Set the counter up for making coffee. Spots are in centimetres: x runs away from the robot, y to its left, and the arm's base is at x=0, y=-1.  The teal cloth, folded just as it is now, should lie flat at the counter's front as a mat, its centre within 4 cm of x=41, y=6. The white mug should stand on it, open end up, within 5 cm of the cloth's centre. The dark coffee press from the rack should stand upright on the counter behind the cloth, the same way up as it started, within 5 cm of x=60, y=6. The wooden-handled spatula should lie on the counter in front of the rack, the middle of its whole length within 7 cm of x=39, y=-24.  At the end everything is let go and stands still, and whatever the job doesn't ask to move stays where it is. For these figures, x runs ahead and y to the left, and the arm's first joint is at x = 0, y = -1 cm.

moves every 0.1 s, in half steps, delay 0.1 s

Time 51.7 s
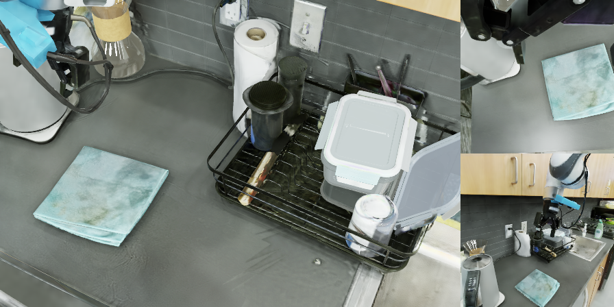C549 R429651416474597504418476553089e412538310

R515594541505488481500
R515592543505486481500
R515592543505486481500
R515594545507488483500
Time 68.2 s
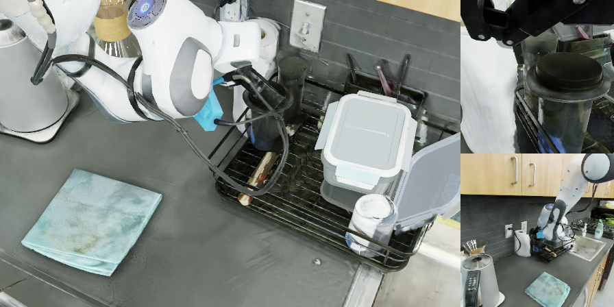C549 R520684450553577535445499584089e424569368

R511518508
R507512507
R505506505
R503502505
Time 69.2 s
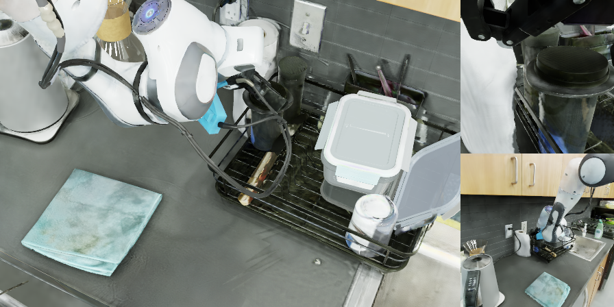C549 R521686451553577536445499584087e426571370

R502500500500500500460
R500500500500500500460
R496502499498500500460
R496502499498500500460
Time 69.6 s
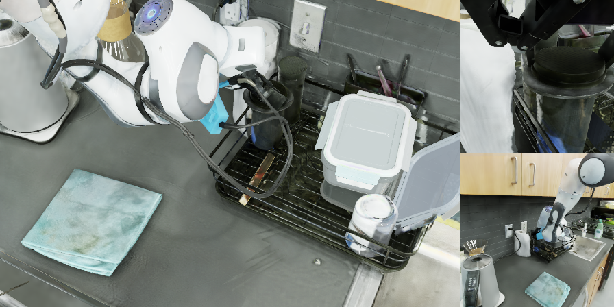C549 R522686451553577536445499584070e426571370

R496502499498500500460
R496502499
R496502499
R496502499
R496502499
R493476493
R492450487
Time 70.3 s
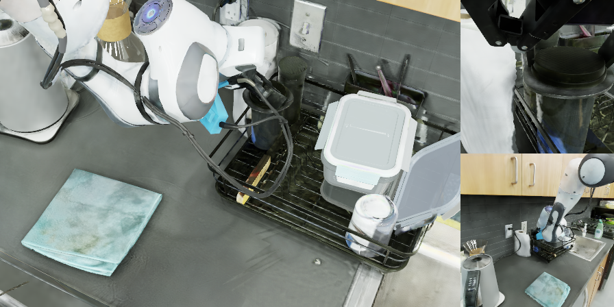C549 R522686451553577536445499584070e425571369

R485416471
R477386454
R462368427
R447364406
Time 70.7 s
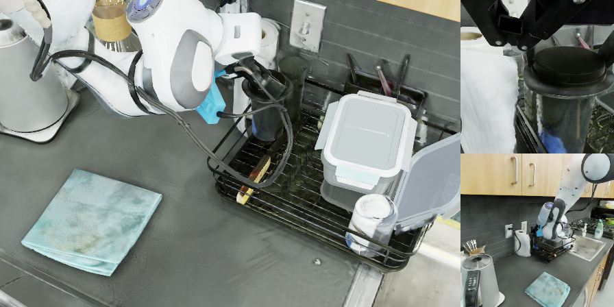C549 R521674450556575536445501584070e420565365

R422394410499502508490
R402428421498502510490
R391456437498500510490
R388480457498502510490
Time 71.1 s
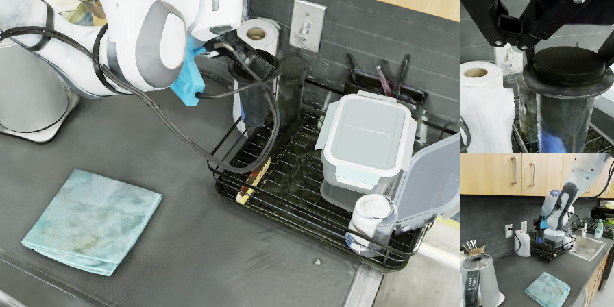C549 R511659442556574536445502583070e409555355

R391496472500506510490
R396504480500508510490
R430504482501506508490
R439510488501508504490
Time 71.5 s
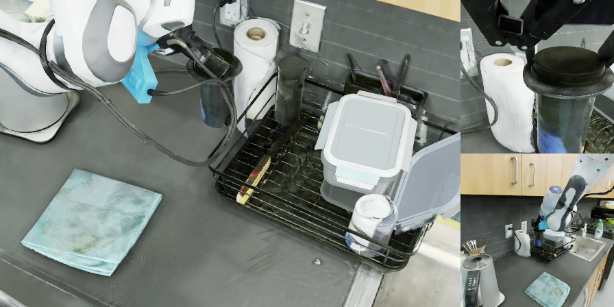C549 R493659441554576535445501583070e397552350

R442514492501508504490
R432520497502510502490
R448516495500508502490
R449524500500510500490
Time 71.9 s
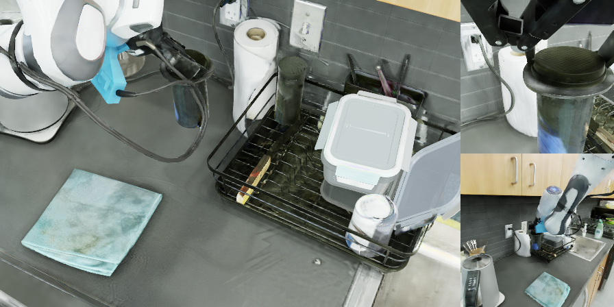C549 R482661443553577535445499584070e390553348

R451530504500510500490
R446538509500510500490
R459532505500508500490
R460542509500508500490
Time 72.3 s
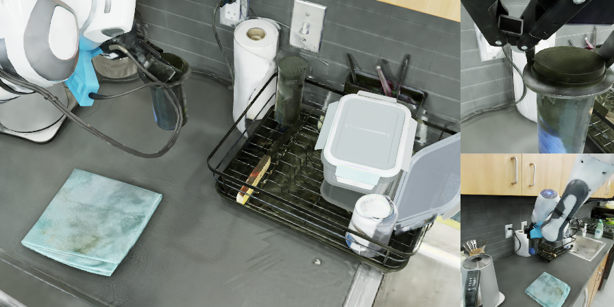C549 R472666445554577534447500585070e382557349

R461548514500510502490
R454558521500510502490
R469544517500508502490
R477554516500508500490
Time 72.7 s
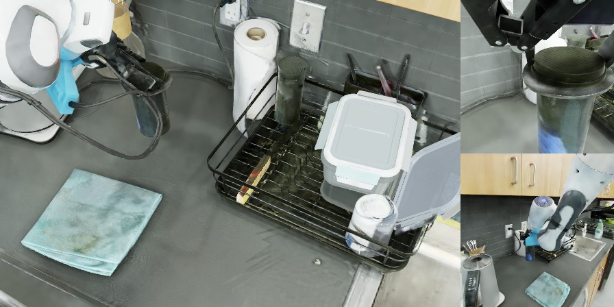C549 R464673448555577533448500585070e376562352

R485564516502508500490
R487574516502508502490
R495560515502506500490
R506554513504506501490
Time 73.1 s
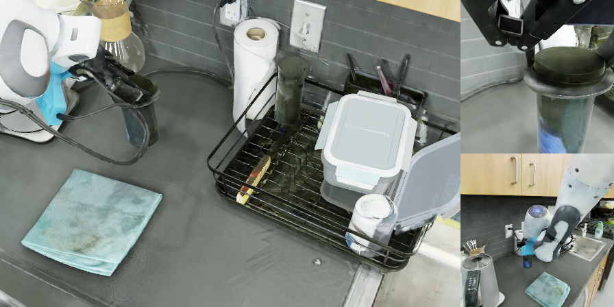C549 R459683449555577531449501586070e372568356

R514546513504504501490
R516542511506504501490
R517536509506504501490
R515530509506502503490
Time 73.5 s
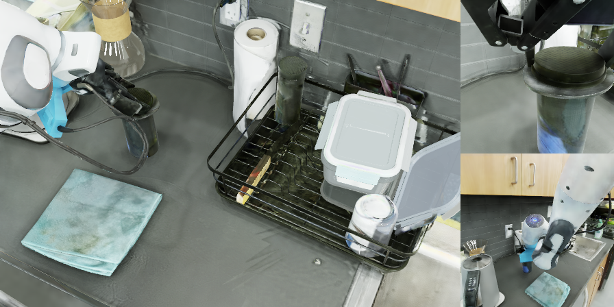C549 R459690449556577530450502587070e371573360

R512524510506502503490
R512520510506502503490
R512516510506502503490
R511516510506502503490
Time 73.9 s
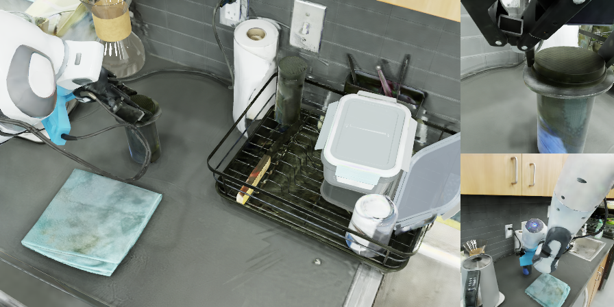C549 R459694449556577530450503587070e371576362

R511516508508504503490
R511512508508504503490
R511506508506502503490
R511500508506502503490
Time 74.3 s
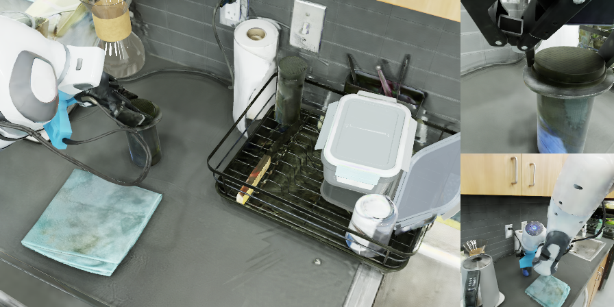C549 R459697449557577530450502587070e371578363

R511500508506502503490
R511500506506502503490
R511500506506502503490
R509500506504502503490
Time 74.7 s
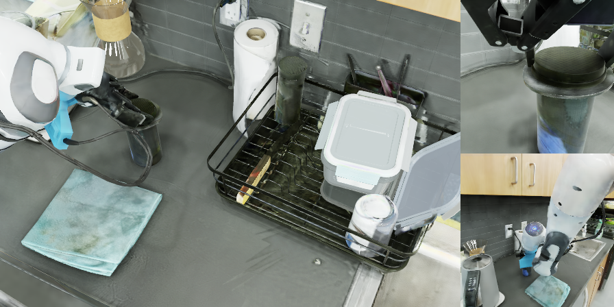C549 R460697450556576531450501587070e371578364

R506498503
hold
R496498501
R494498499
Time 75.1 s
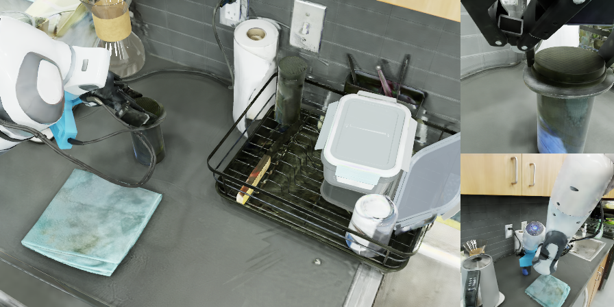C549 R461697450556576531451500587070e372578364

R496498499
R496498497
R496498497
R496498497
R496498497
R496498497
R496498497
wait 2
R499500496
R501500496
R501500496
R501500494
R501500496
R501500496
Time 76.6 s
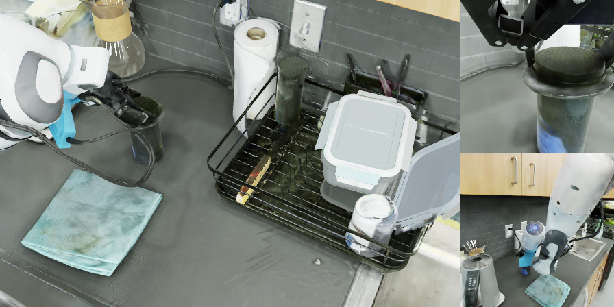C549 R460696450556577532451500587070e373578364

hold
hold
R500498500500500500514
R500498500500500500514
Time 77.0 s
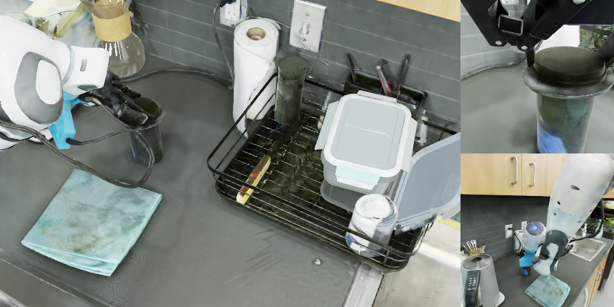C549 R460697450556577532451500587070e373578364

R502500500500500500514
R502500500500500500508
hold
hold
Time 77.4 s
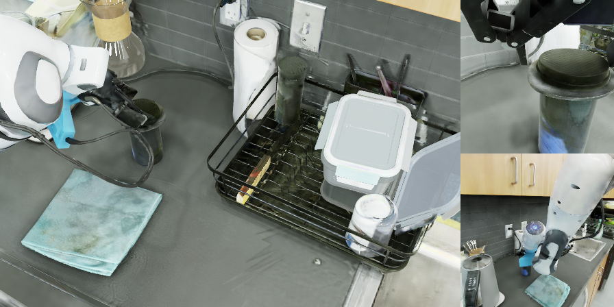C549 R460696450556577532451499587083e373576363

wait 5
R497478493
R492454487
R508430467498492502494
R523418445495486507494
R544434432490480511486
R556454430492476513491
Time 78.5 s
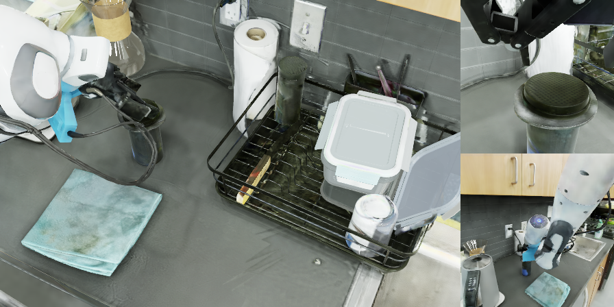C549 R465686445556577532448502585077e377570360

R559470439493474515492
R562480446493472515491
R561484451495470515491
R556484459496470513494
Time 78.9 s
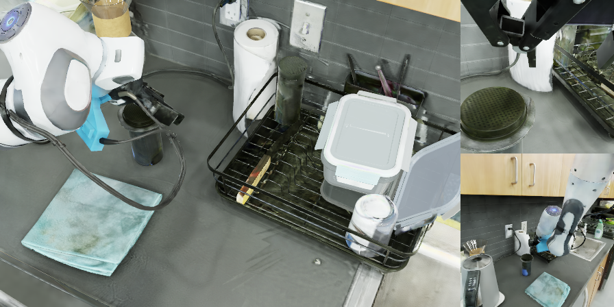C549 R477684435548581533439504579060e394559356

R557486461498470514492
R559488463498470514492
R559490465498470512492
R566494467498470510492
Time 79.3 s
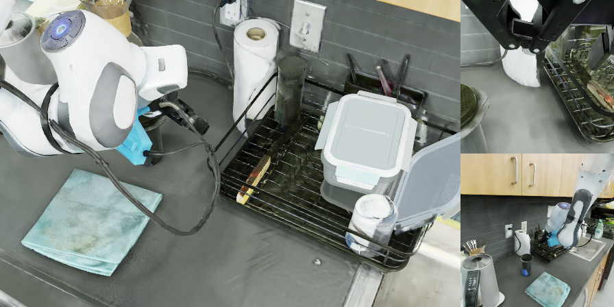C549 R488684427538585535429503570052e415552351

R572498470496470510491
R569504475497472508491
R556508483495478505500e606504447
R556518481493480505492e604512449
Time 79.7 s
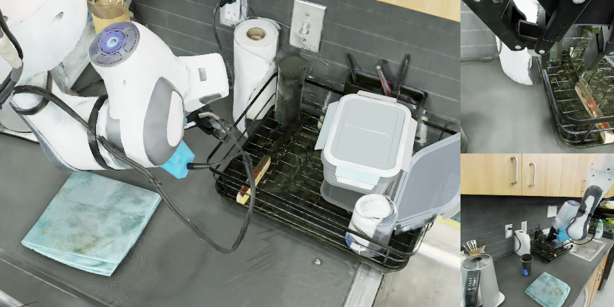C549 R497683422530587539421500561043e433550341

R547520486493486503492
R551528486493486505494
R534532493493488505500
R537540494493486507500
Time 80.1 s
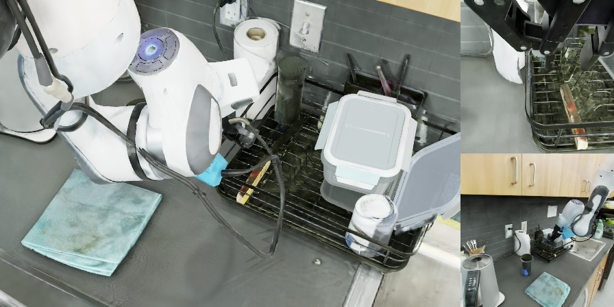C549 R505683419527588539417501555035e445551334

R535540496495488507500
R534550506497490506500
R526556515497492506500
R517560521497494506500
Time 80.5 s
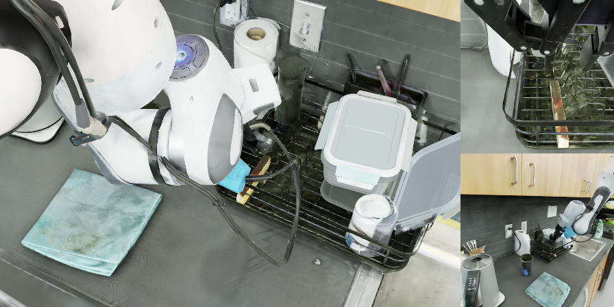C549 R511686417524589539414501551035e452553329

R510558524497496506500
R510554522497496506500
R509548518
R510546516
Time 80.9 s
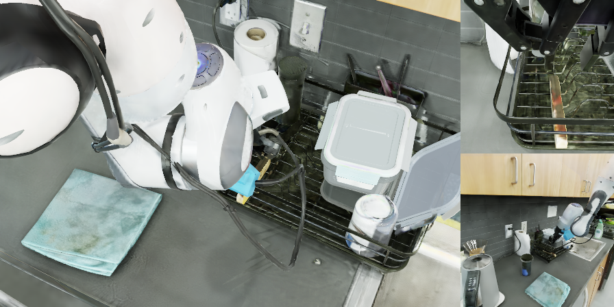C549 R512691419522589539413500549035e456557331

R508544513
R508544512
R509540510
R507536507
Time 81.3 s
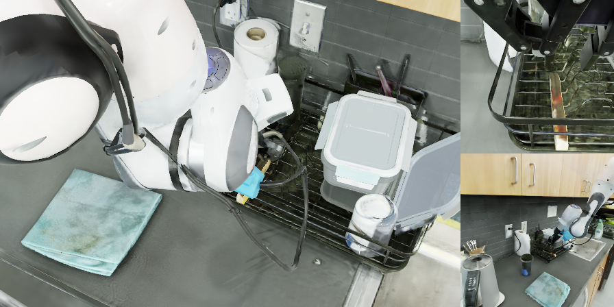C549 R513693420522590539413500549035e459559332

R503532507
R501528506
R499526506
R499526506
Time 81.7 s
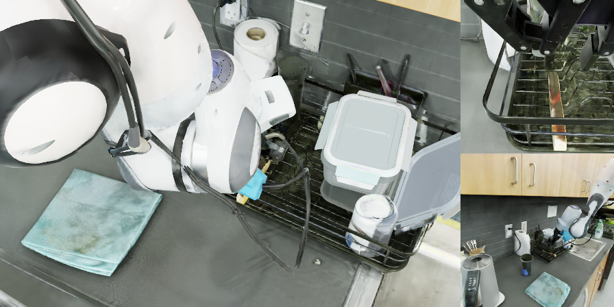C549 R514694420522590539413500549035e460560332

R499524506
R499518504
R499510504
hold
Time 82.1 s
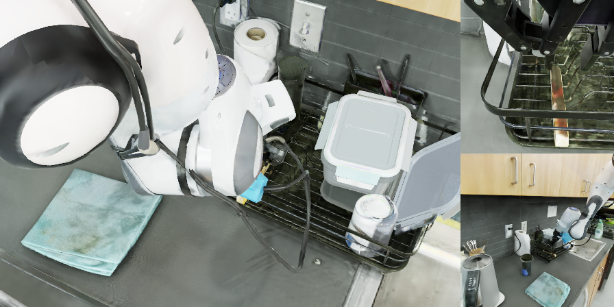C549 R514698421521590538412500548035e461561334

hold
R500494498
R498496498
R499496496
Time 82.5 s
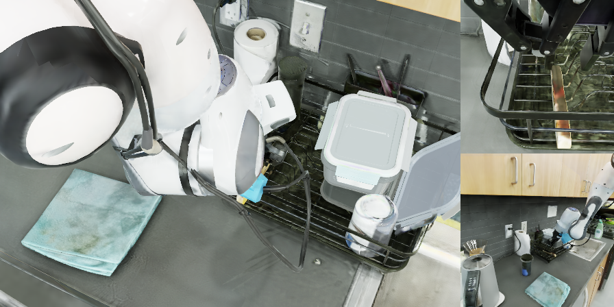C549 R514698421521590538413499549035e461562334

R499496496
R499496496
R499496496
R499496496
R499496496
R499496496
R496496497
R496498497
R496498497
R494500497
